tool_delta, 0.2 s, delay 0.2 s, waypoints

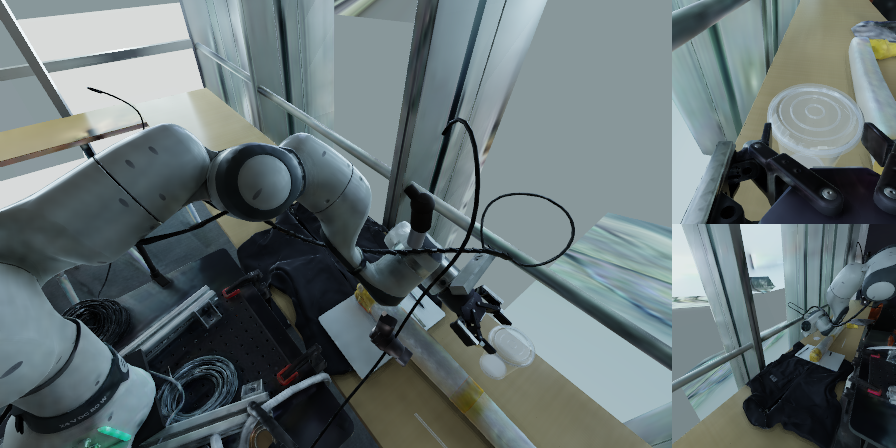R 376 681 333, 68 38 -63, -68 -1 -73, 86. Camera 804, 0 69 72, 100 0 0

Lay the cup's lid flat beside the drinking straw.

R503545481488501505489
